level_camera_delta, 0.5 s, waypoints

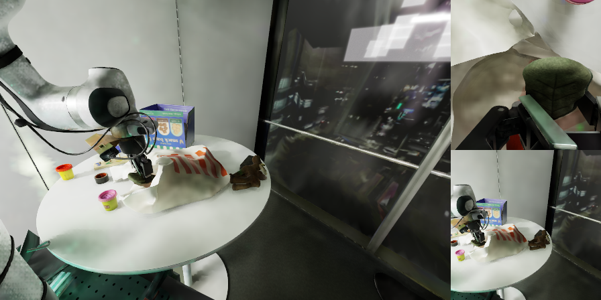R -279 350 485, 5 100 8, -76 -1 65, 52. Camera 426, 2 43 90, 100 -4 0

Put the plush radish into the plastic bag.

R505513505507494494460
